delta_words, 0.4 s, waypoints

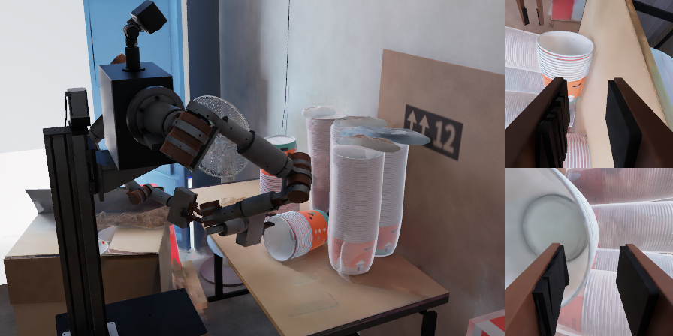R 64 814 1712, 64 21 74, 17 -98 13, 30. L -195 907 1915, 82 19 -54, -27 96 -8, 20. Camera 992, 0 34 94, 100 0 0

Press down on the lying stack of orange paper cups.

R right 0 open 1 L right 9 up 48 near 2 tipnear 6 ccw 4 tipleft 5 close 2
